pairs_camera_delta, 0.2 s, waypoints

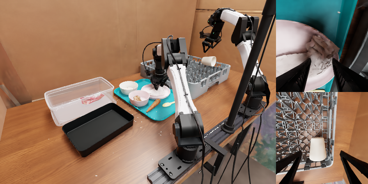R 531 -322 1081, -1 70 71, 77 -45 45, 93. L 139 -33 951, 6 80 60, 70 -46 55, 53. Camera 475, -1 -87 -50

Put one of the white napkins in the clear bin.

R: position x=+0 y=+0 z=+0 grip=+1 | L: position x=-1 y=+1 z=+0 rotation rx=+0.2 ry=+0.4 rz=+0.8 grip=+1
